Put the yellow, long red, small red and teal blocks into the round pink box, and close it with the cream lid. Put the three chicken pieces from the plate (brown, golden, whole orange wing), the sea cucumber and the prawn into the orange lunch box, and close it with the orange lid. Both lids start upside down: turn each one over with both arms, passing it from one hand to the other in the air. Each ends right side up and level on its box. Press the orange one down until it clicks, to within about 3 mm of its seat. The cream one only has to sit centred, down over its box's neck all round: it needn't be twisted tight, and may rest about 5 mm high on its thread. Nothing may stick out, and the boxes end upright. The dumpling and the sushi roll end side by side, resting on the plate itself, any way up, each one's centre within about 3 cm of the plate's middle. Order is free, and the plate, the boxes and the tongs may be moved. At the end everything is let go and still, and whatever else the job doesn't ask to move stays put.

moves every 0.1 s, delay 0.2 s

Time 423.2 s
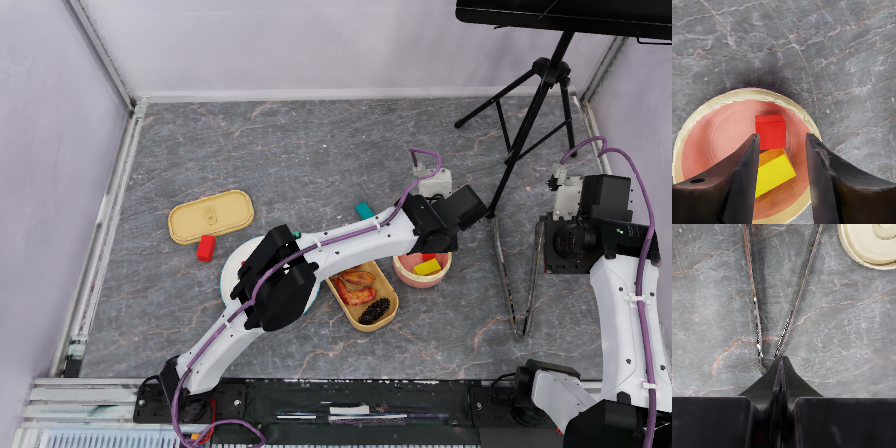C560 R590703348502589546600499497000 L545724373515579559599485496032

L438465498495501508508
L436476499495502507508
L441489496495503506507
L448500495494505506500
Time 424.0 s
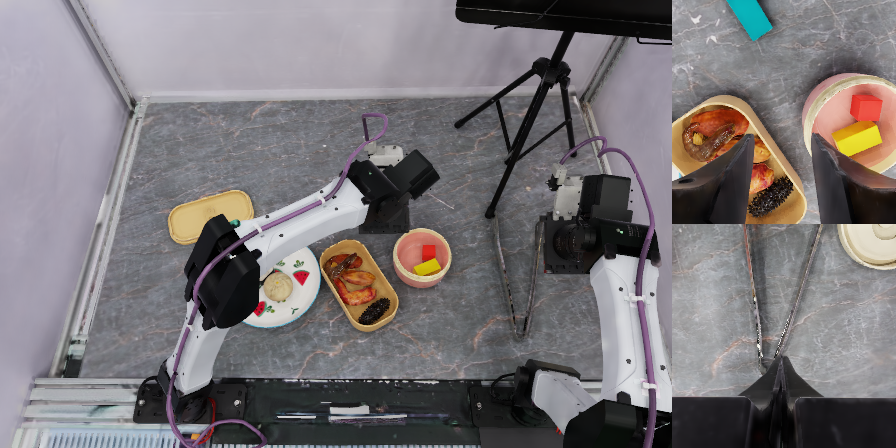C560 R590703348502589546600499497000 L514714374502587550600499499040

L457496501498505500500
L457498501498506500500
L457499500498506500500
L458501500498506500500
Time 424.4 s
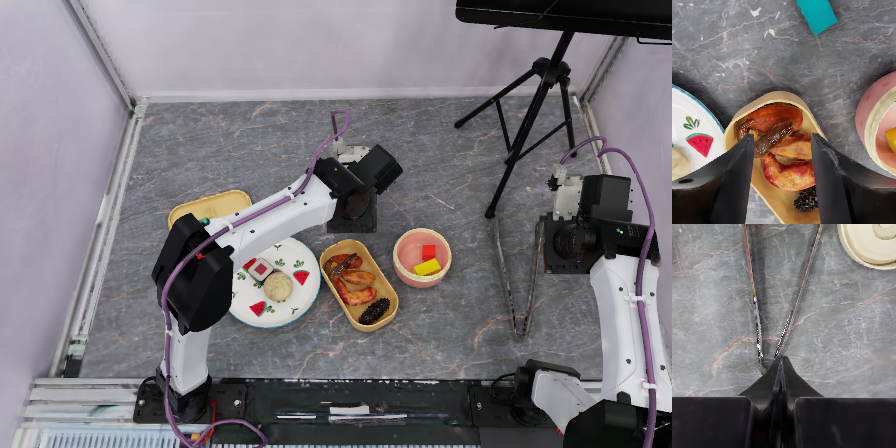C560 R590703348502589546600499497000 L501714374500588547600501499040

L457502499498506500500
L457502500498507500500
L457503499498507500500
L457503499499507499500
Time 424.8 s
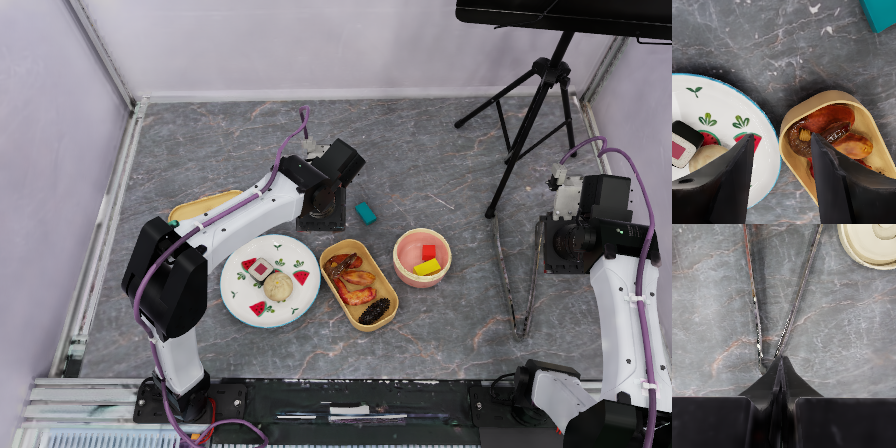C560 R590703348502589546600499497000 L487716375498590543600503498040

L458503499499507499500
L458503499499507499500
L459503500499507498500
L458505500499508498500
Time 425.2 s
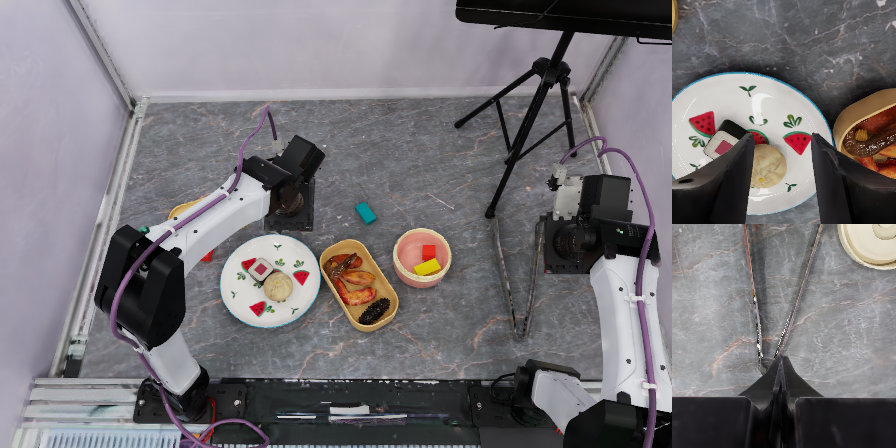C560 R590703348502589546600499497000 L472717376497592540600504497040

L458506499499508498500
L459506499500508498500
L460505499500509498500
L460505499500509498500
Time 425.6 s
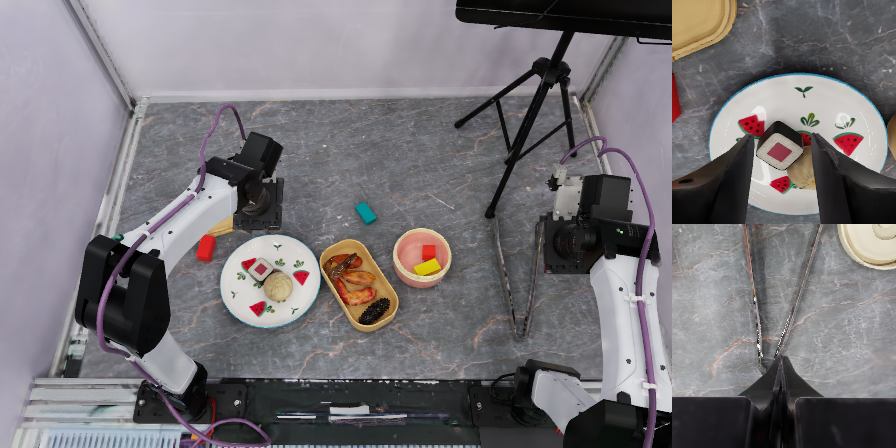C560 R590703348502589546600499497000 L457719376498593537600504497040

L460505500501509498500
L461506500501509498500
L465506499501509498500
L476504499502509498500
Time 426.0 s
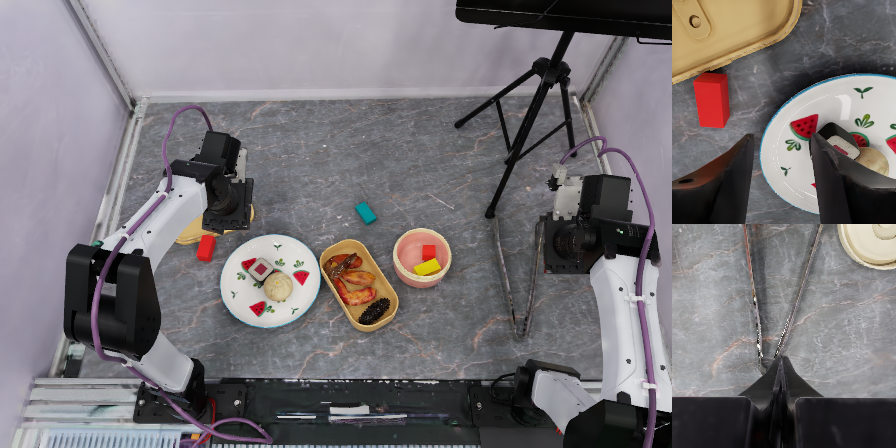C560 R590703348502589546600499497000 L440721377498594534600503496040

L482506499502509498500
L487508498501508498500
L489509498501507498500
L490510499501506498500
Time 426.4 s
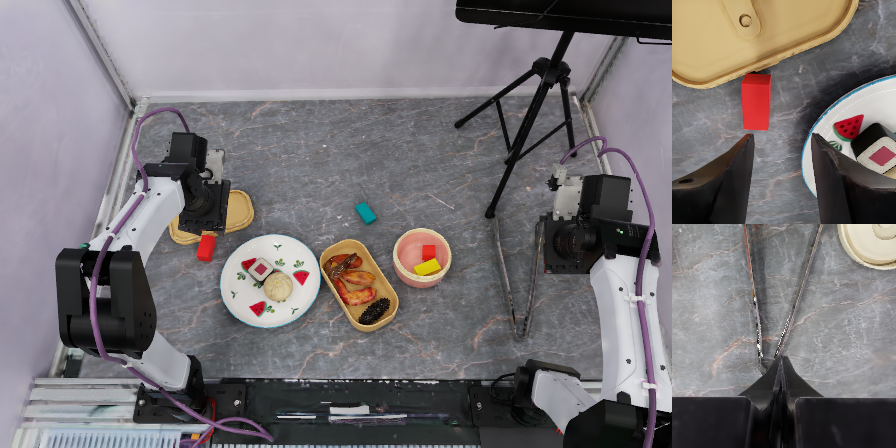C560 R590703348502589546600499497000 L432722377500594534600503493040

L492511498501506498500
L495511498500506498500
L496512498500505498500
L496512498500505498500
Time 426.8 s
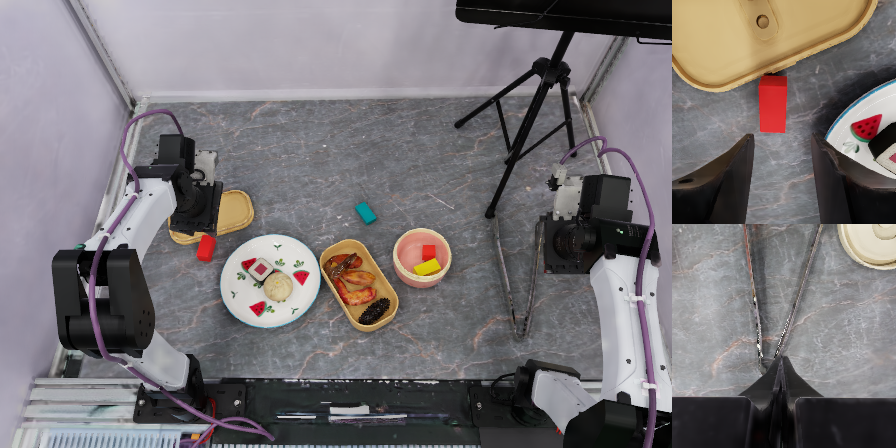C560 R590703348502589546600499497000 L428723377500594534600503491040

L495513498499504498500
L497513497499504498500
L500512497499504498500
L503511497499504498500
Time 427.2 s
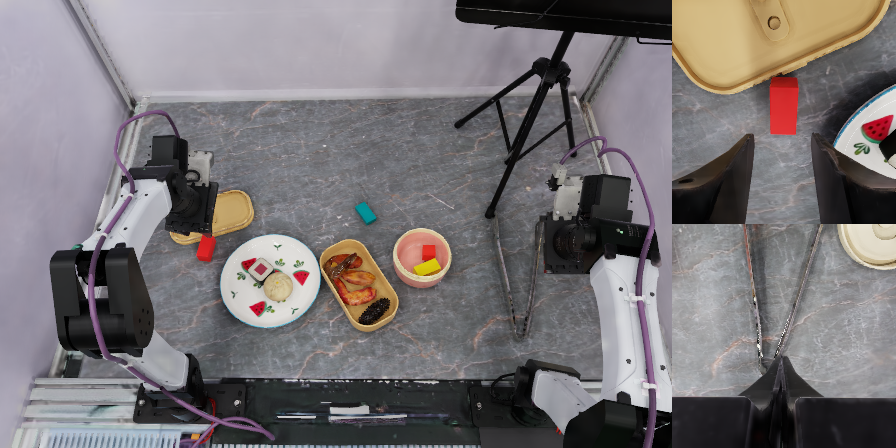C560 R590703348502589546600499497000 L426723378501594535600503491040

L504511497499504498500
L504511497499504498500
L503509497499503498500
L502505499
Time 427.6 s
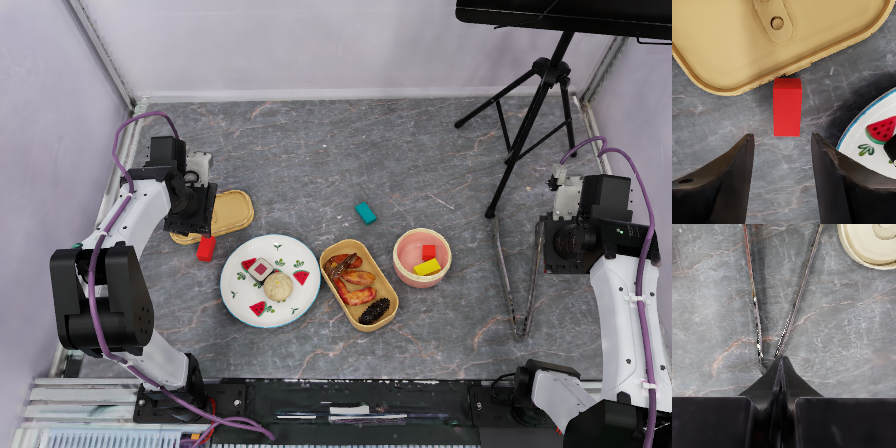C560 R590703348502589546600499497000 L425725378501594534599502489040

hold
hold
hold
hold
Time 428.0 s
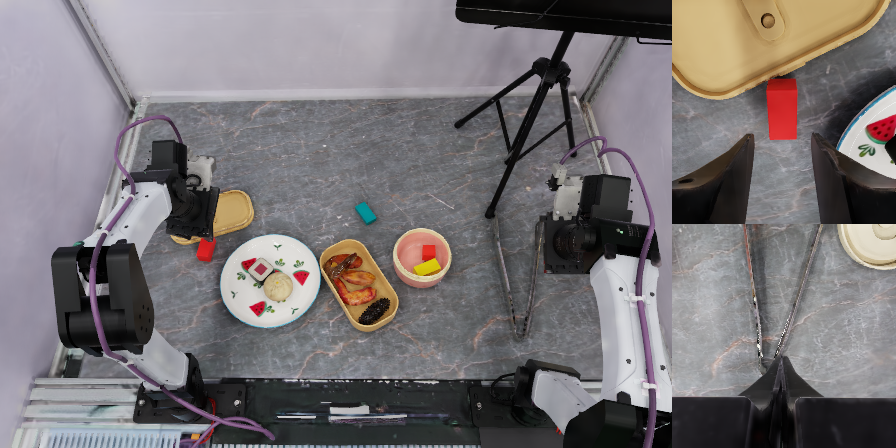C560 R590703348502589546600499497000 L426726377504594534599501487040

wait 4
L499508498
L499515497
L499515498
L499514501
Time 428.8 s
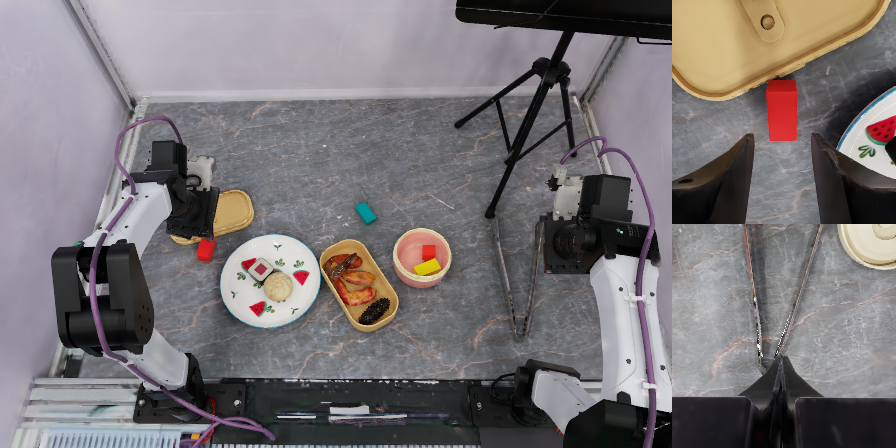C560 R590703348502589546600499497000 L426728376504594533599501487040

L500511505
L500510506
L500510505
L500507505
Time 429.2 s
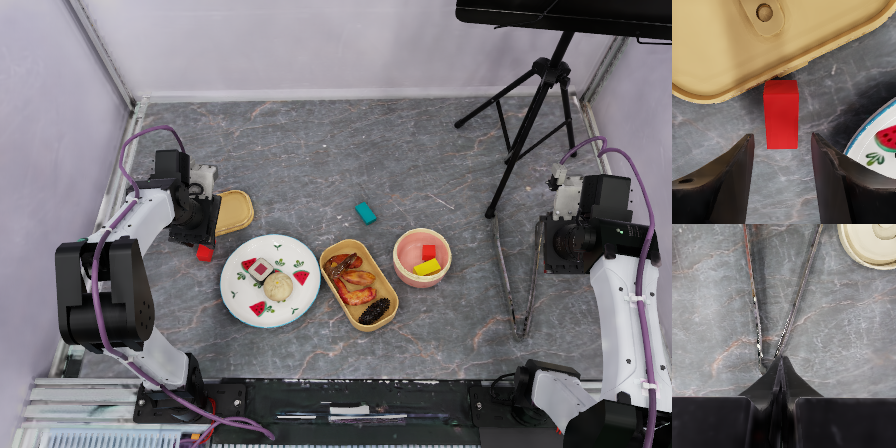C560 R590703348502589546600499497000 L426733375504595532599500487040

L500507505
L500507504
L500508504
L500506503
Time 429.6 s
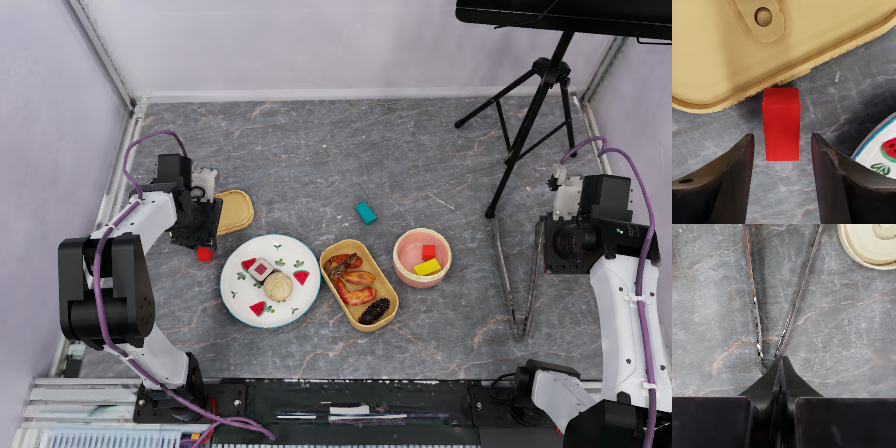C560 R590703348502589546600499497000 L426735376504594533599500487040

L500502503
L500500503
L500499503
L500499503
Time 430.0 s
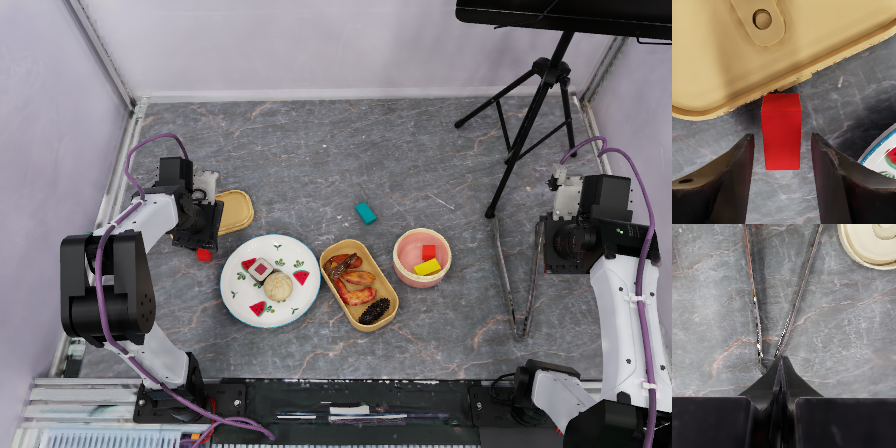C560 R590703348502589546600499497000 L426737376504594533599500487040

L500499502
hold
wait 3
L500500501500500500460
L500500501500500500460
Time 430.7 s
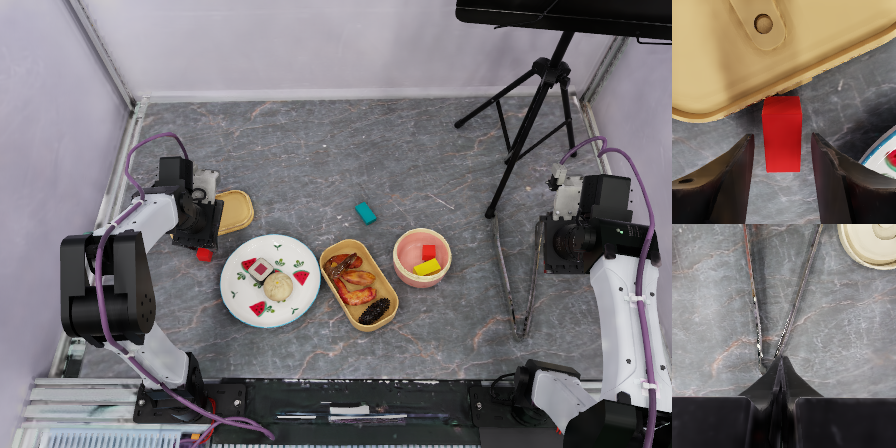C560 R590703348502589546600499497000 L426737376504594534599501487040

L500500501500500500474
L500500501500500500477
L500500501500500500477
L499500500500500500477
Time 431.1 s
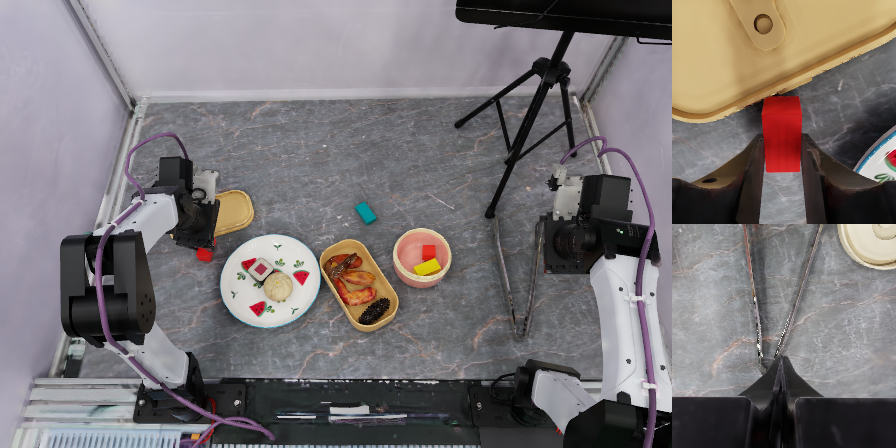C560 R590703348502589546600499497000 L426737376504594534599501487024

L501483500
L503466500
L519452499501501501490
L533441499503501501490
L546451495504502501490
L549466491503501501490
L544481489501499502490
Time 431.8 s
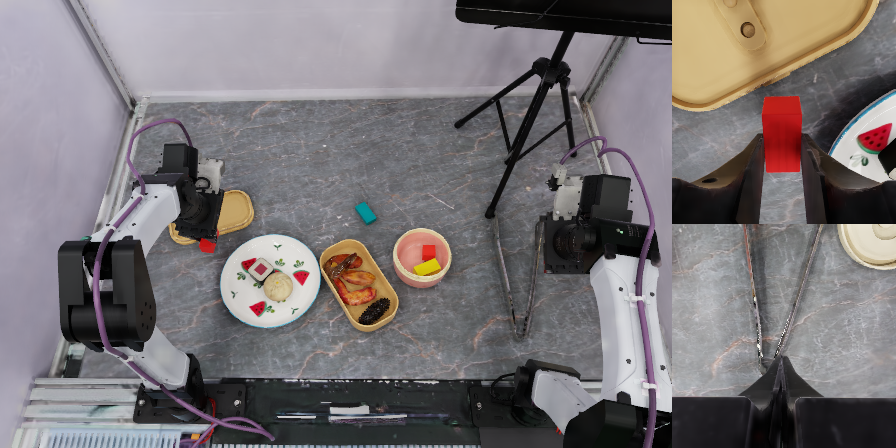C560 R590703348502589546600499497000 L432727378505594535599501484024

L527487491500496502490
L528486495502496502490
L530485499504496502490
L538484500505497502490
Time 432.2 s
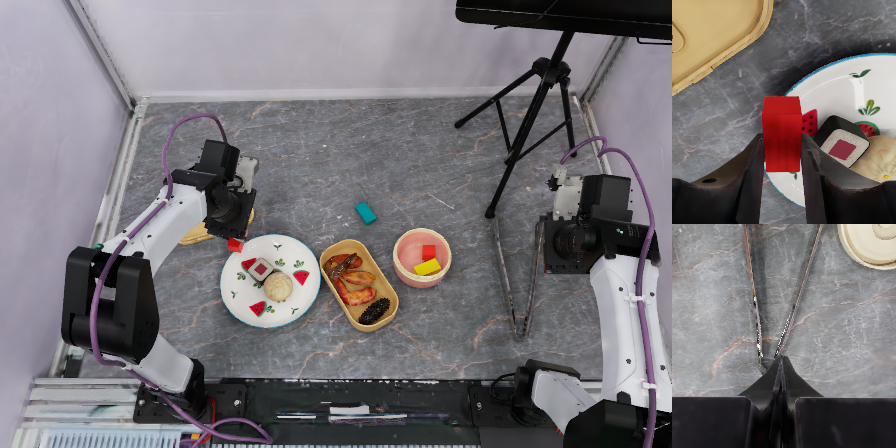C560 R590703348502589546600499497000 L447723375506594534598501478024

L532486500504498501490
L530488500503497502490
L530491500503496502490
L537491500503497503490
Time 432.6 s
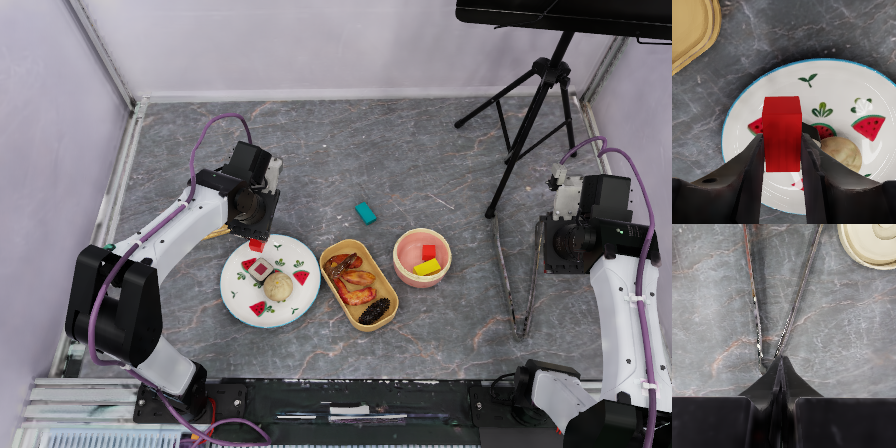C560 R590703348502589546600499497000 L459721373507593537597502476024

L531491499503498502490
L530489500503497502490
L530489500503496502490
L537489501504497503490
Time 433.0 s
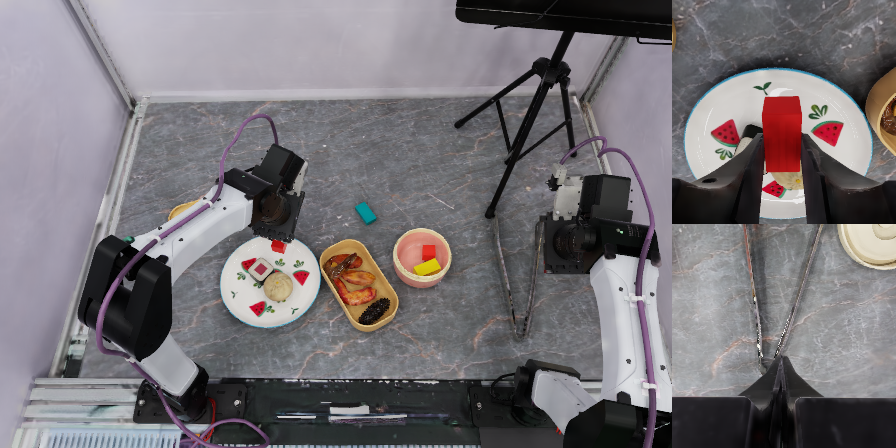C560 R590703348502589546600499497000 L469721372507592538596503474024

L531491499503498502490
L530491498503497503490
L529490499503496503490
L537488501504497503490
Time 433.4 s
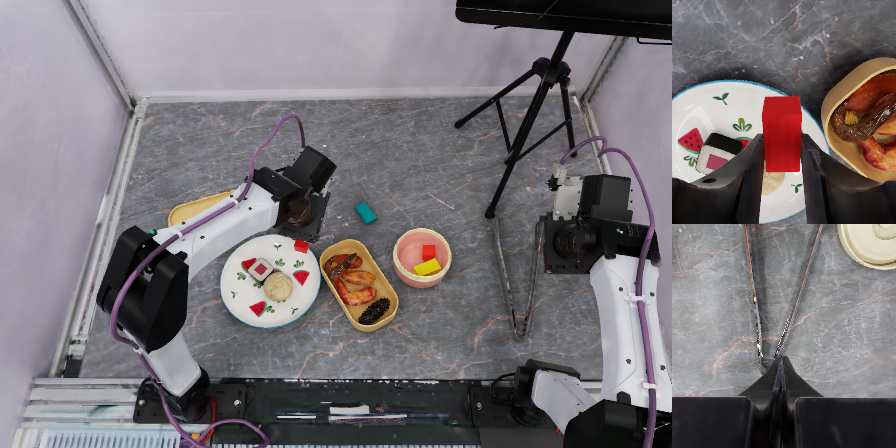C560 R590703348502589546600499497000 L481720372507592539596504472024

L529490499504498502490
L528490498504498503490
L527490498504497503490
L537488500505498503490
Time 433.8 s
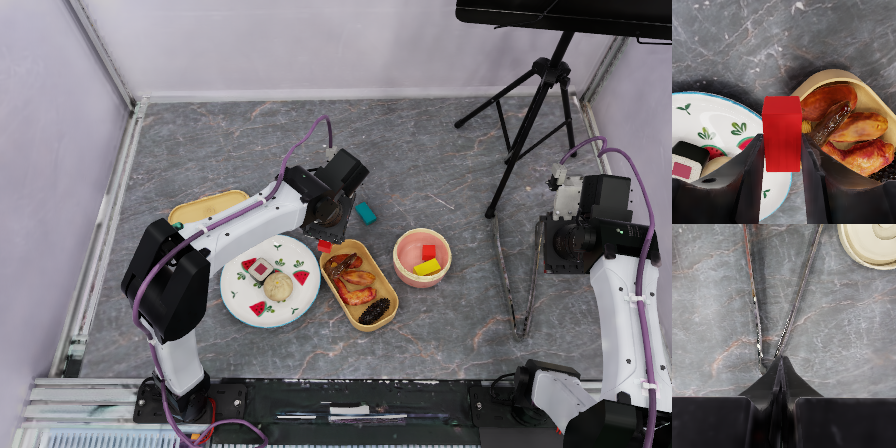C560 R590703348502589546600499497000 L493719371507591541595506471025

L530490499504498503490
L529491497503498503490
L527490498503498504490
L535488499504498503490
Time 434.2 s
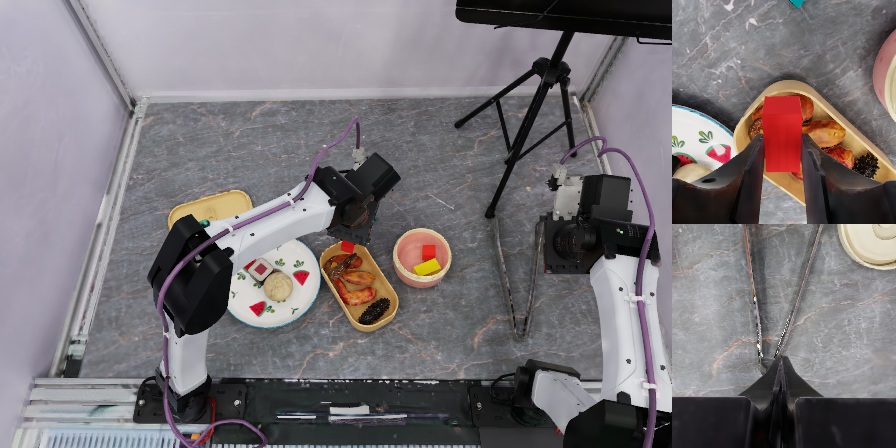C560 R590703348502589546600499497000 L504718370507590542595507469025

L526490497504499503490
L526491495504499504490
L524491496504498504490
L530489500504498504490
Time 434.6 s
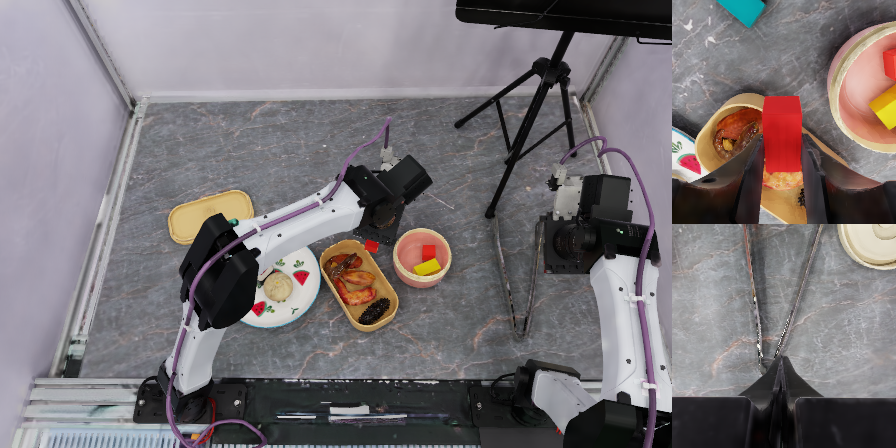C560 R590703348502589546600499497000 L516717370508590544594508467025

L526491498504498504490
L518495496503498504490
L510497496503498505490
L507497498504498504490
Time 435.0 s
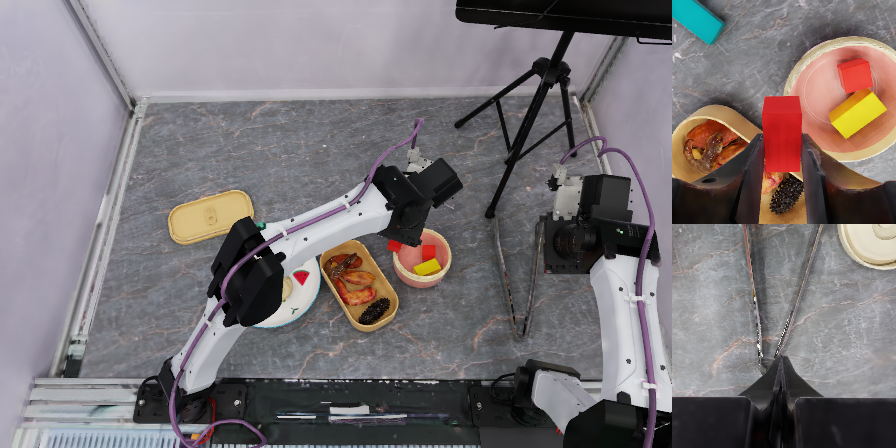C560 R590703348502589546600499497000 L527717370509589545594508466025

L507496500504498504490
L506496499504498503490
L506495500504498503490
L504495500504498503490
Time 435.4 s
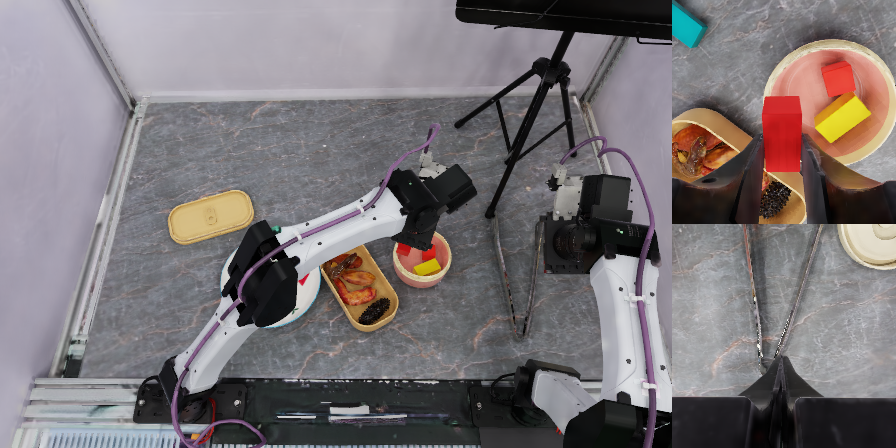C560 R590703348502589546600499497000 L531718369507589546593510465025

L504495500504498503490
L504495499504499503490
L502494499503498503490
L499493500503498502490
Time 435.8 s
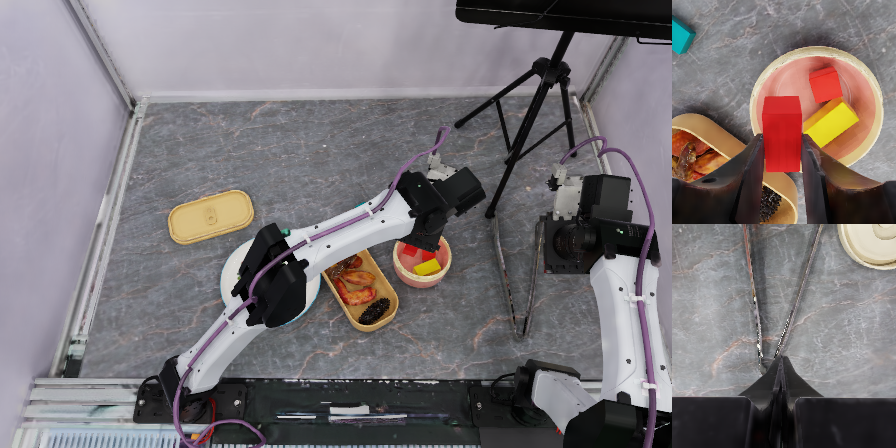C560 R590703348502589546600499497000 L535719369507588547593511465025

L497492500503498502490
L495492500503498502490
L494492500503498502490
L495492500503498502490
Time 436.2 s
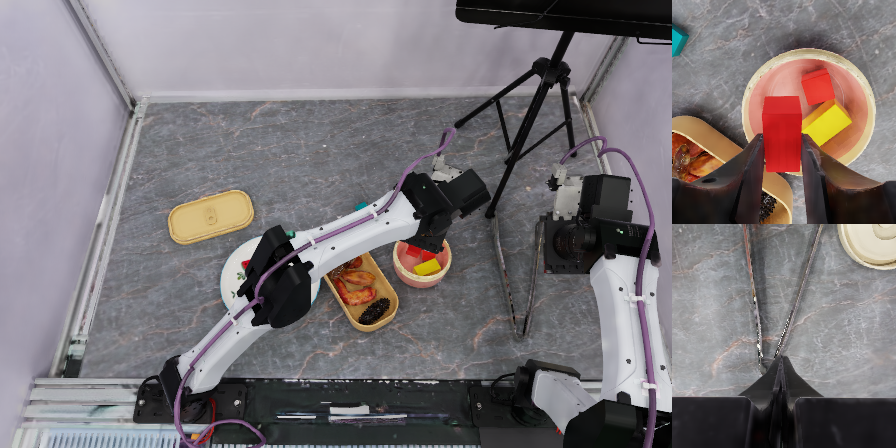C560 R590703348502589546600499497000 L536720368507588547593511464025

L495492500503498502490
L497493500502499501490
L499493500
L501493501
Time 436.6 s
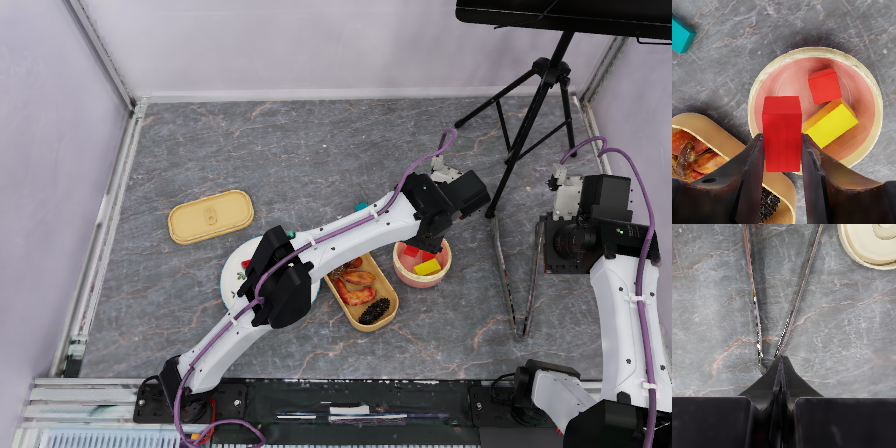C560 R590703348502589546600499497000 L535720368504588548593514466025

L501493502
L502494501
L501496501
L500497500
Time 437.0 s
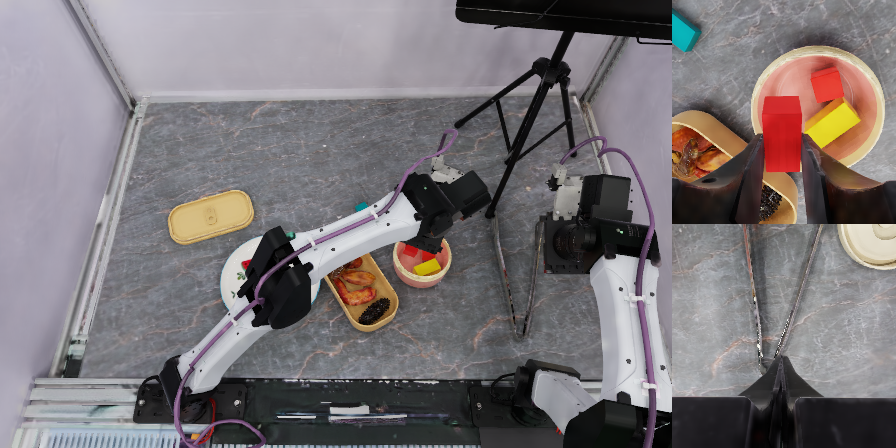C560 R590703348502589546600499497000 L534719368504587549593515466025

L500498500
L500498500
L500498500
L500498500
L500498500
hold
L500498500
L500498500
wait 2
L500502500
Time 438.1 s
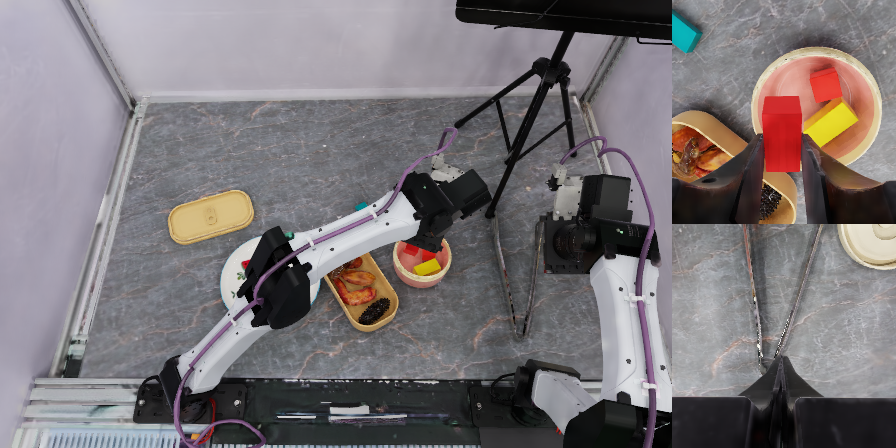C560 R590703348502589546600499497000 L535718369504587549593514466025

L500503500
L500503500
L501514500
L502524501
L502523501
L505520503
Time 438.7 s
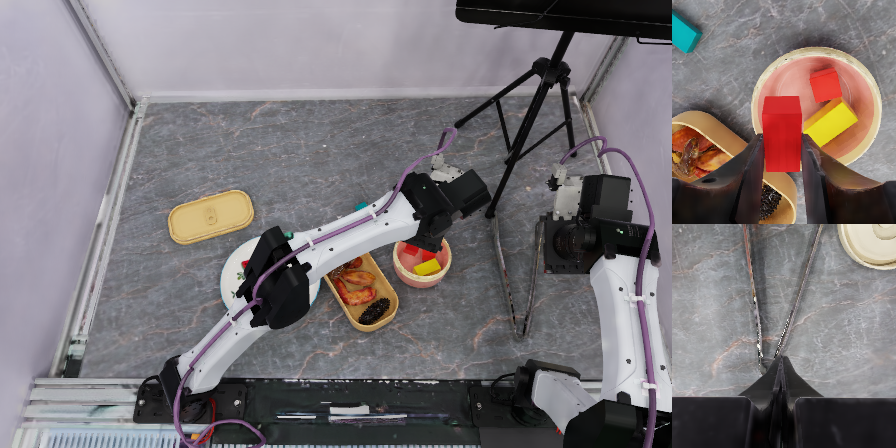C560 R590703348502589546600499497000 L534719368504587549593515466025

L507516504
L506517503
L504516502
L504512502
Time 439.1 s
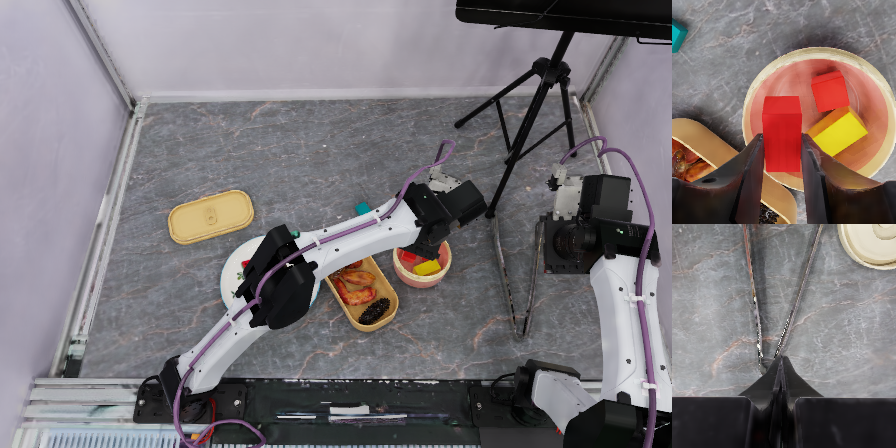C560 R590703348502589546600499497000 L534726368503588548593515466025

L505509503
L504508503
L504508502
L502510501
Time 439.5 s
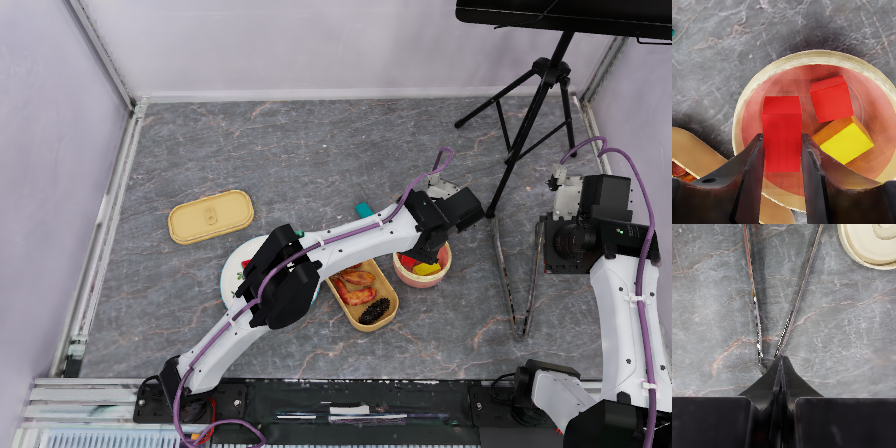C560 R590703348502589546600499497000 L534730368503587549593515466025

L502508501
L502506501
L502503501
L502502501
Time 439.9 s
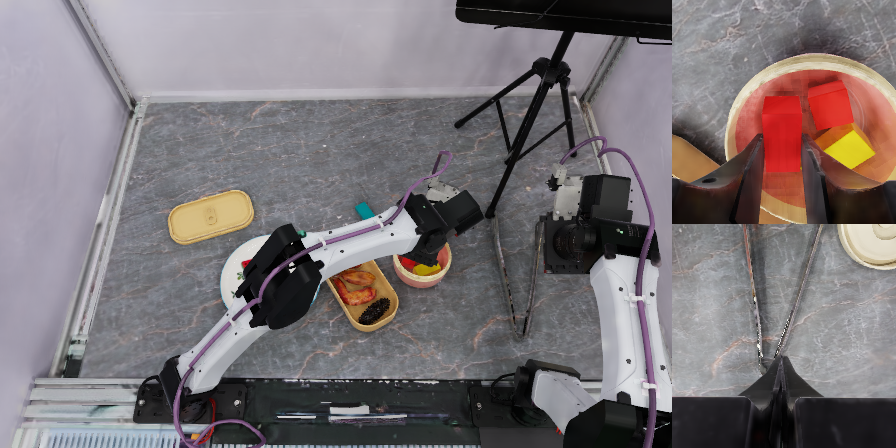C560 R590703348502589546600499497000 L535733368504587549593515466025

L501502501
L501502501
L500502500
L500502500
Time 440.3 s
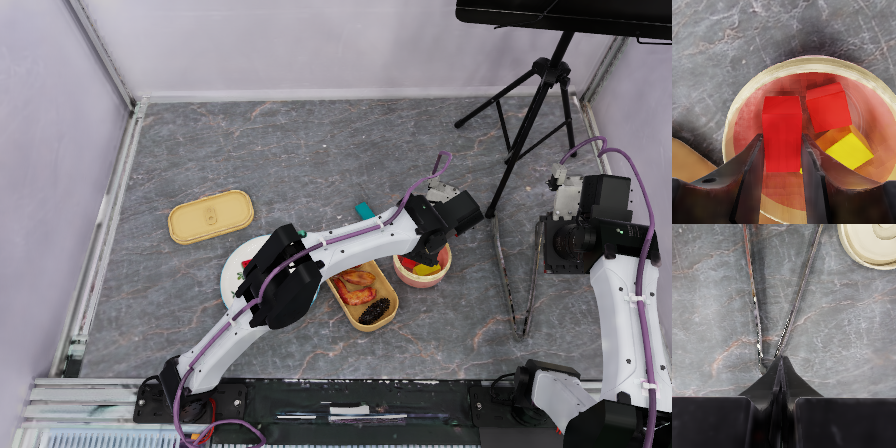C560 R590703348502589546600499497000 L535733369504587549593514466025

L500502500
L500502500
L501502499
L500502499
L500502499
L500502500
L500502500500500501514
L500502500500500501508
L500502500500500501507
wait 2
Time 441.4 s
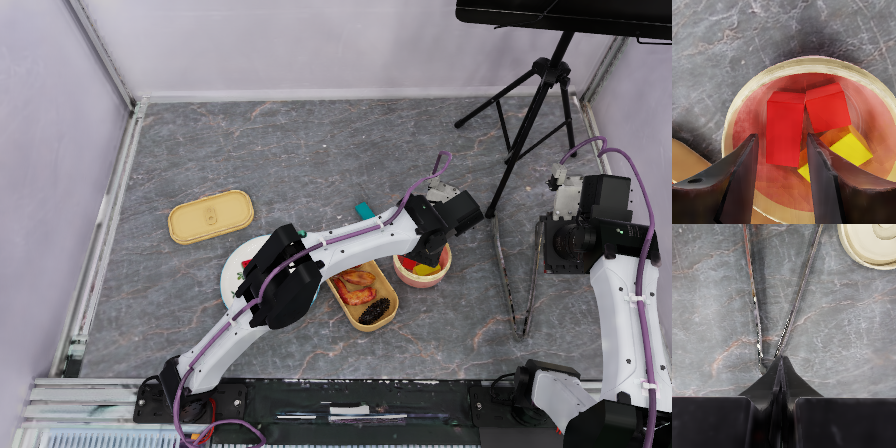C560 R590703348502589546600499497000 L535733369505587549593514466033

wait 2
L499485500
L499469500
L494451504498503501500
L487443508496505503500
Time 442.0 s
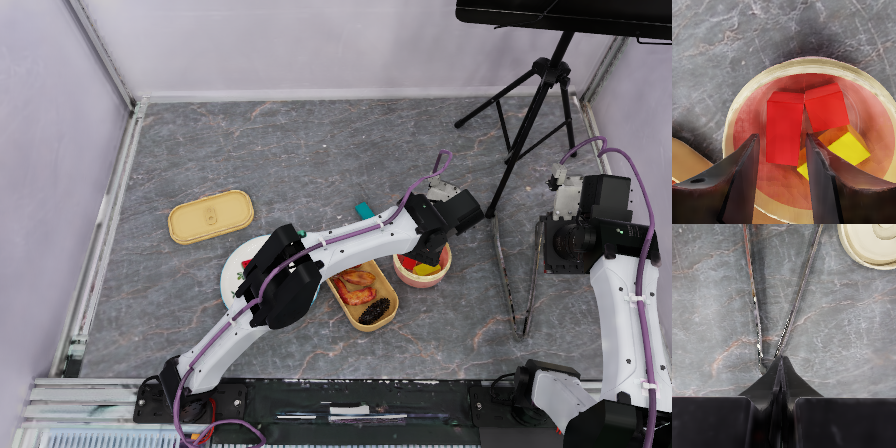C560 R589703348502589546600499497000 L536731369505587549593514466032

L474465514492512507500
L464490521488518510500
L456517523485524513533
L460522525484527511533
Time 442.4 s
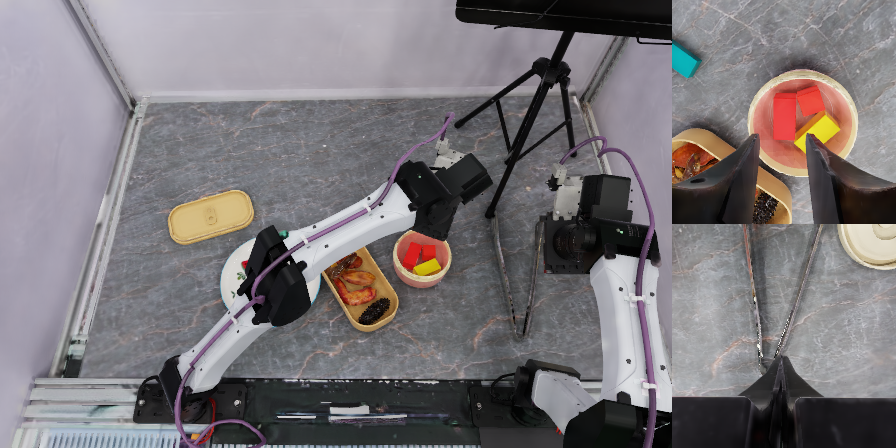C560 R589703348502589546600499497000 L537712374512586550592509462032

L468521525486530506524
L473521523487532503500
L476518523490533500500
L479515522492531497500
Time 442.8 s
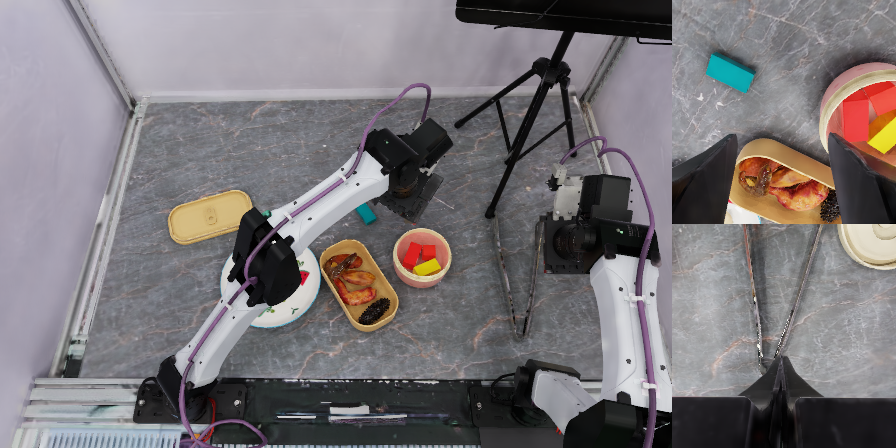C560 R589703348502589546600499497000 L523715384513592537582511444065

L485515518494526497500
L493519511495522496500
L499522506497518496500
L503526502497515497500
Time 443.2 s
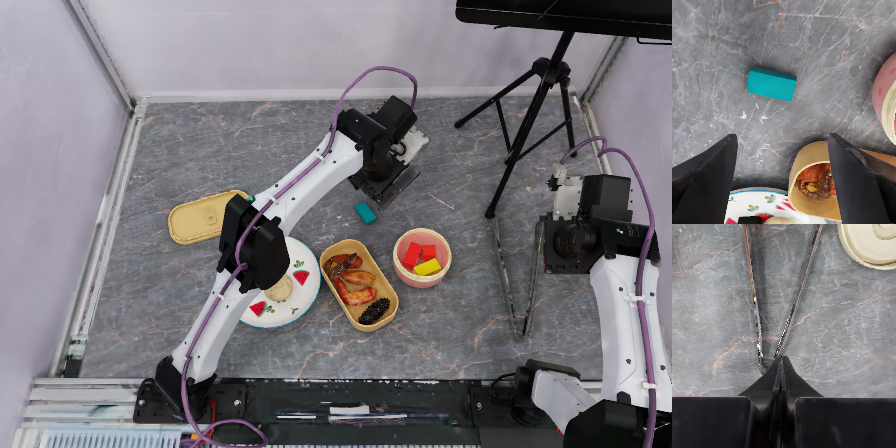C560 R589703348502589546600499497000 L514717393520594527567507427065

L504523501497512497500
L505513504499509495500
L504513504499508496500
L501516503498506497500
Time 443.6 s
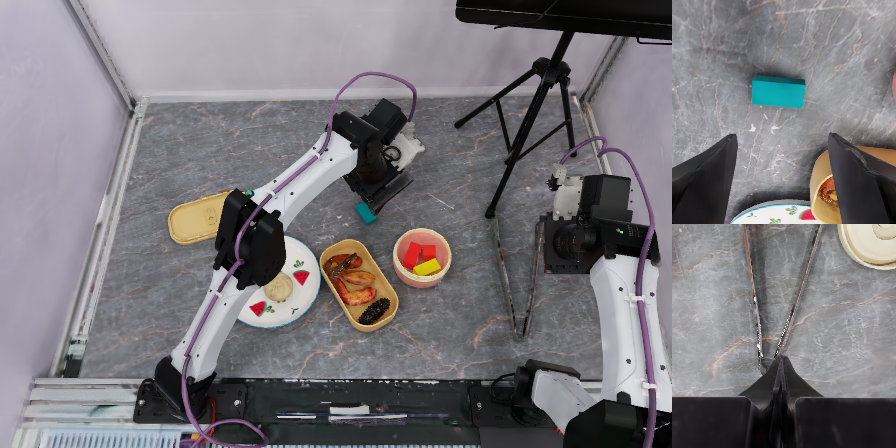C560 R589703348502589546600499497000 L513723394525594522557504418065

L500515503498506497500
L501516502498506497500
L501515500497505498500
L502512499497504498500
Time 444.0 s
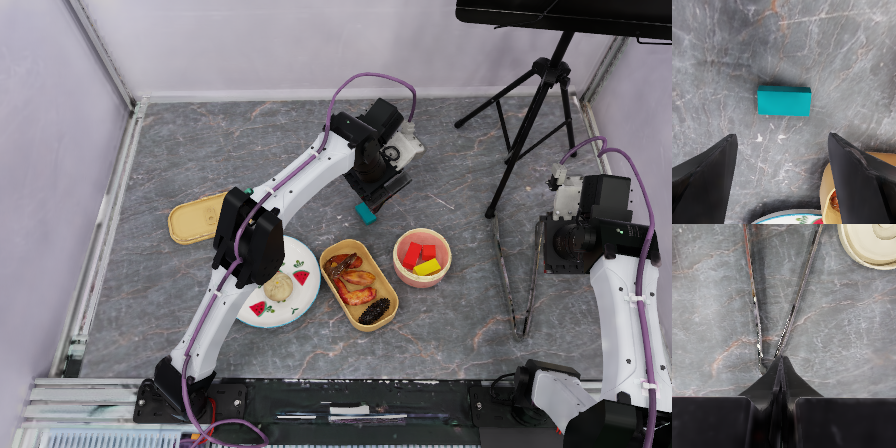C560 R589703348502589546600499497000 L513725396526594522555504416065

L503510498498503498500
L503510498498503498500
L503509498498502498500
L502509497497502498500
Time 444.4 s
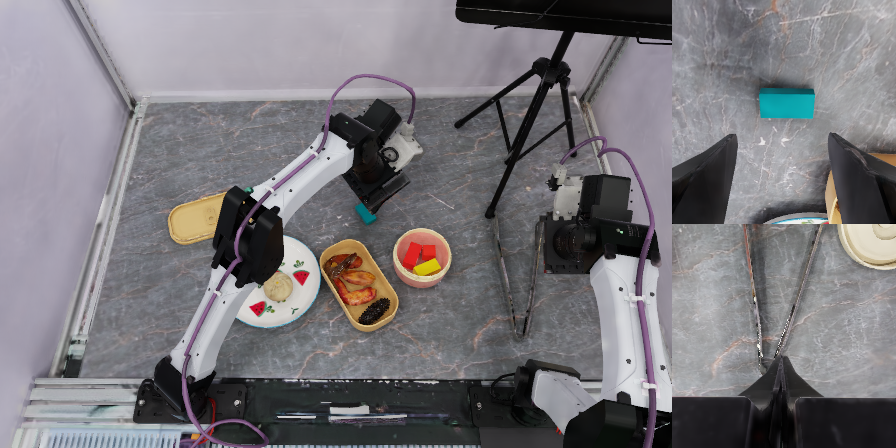C560 R589703348502589546600499497000 L512726396527594521553503415065

L501508497497502498500
L501506498
L500504499
hold
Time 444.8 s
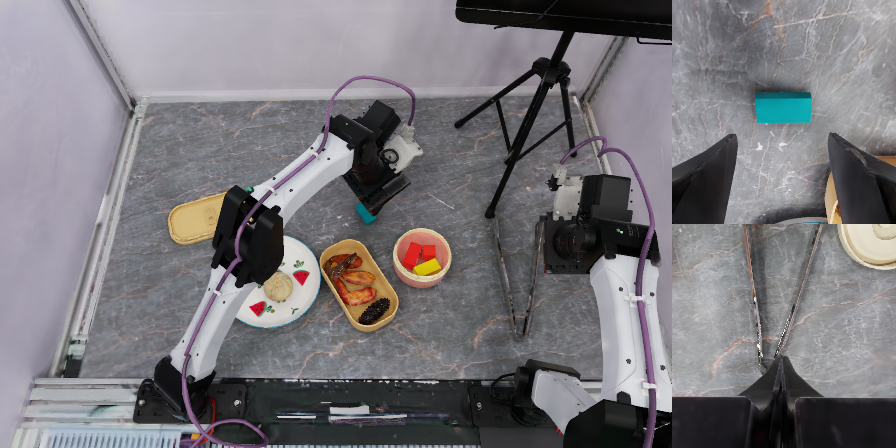C560 R589703348502589546600499497000 L513727396529594519552501414065

hold
hold
hold
hold
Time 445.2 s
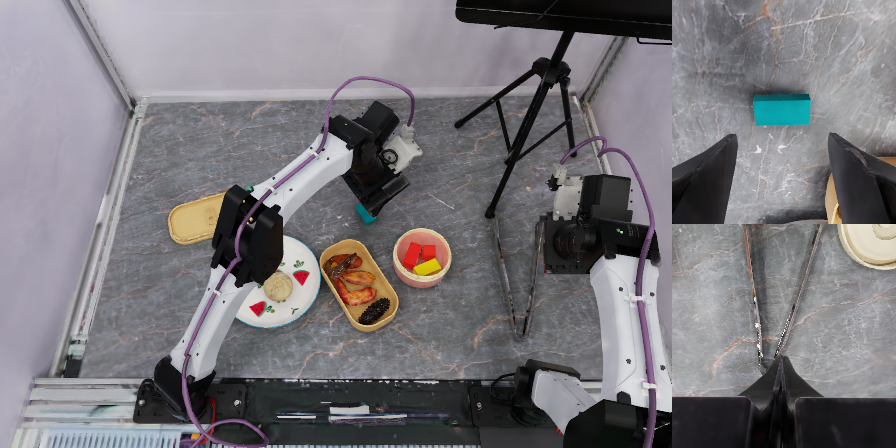C560 R589703348502589546600499497000 L513728395530594518551500414065

L500510500
L500516500
L500516500
L501514502
L503510504
L503509504
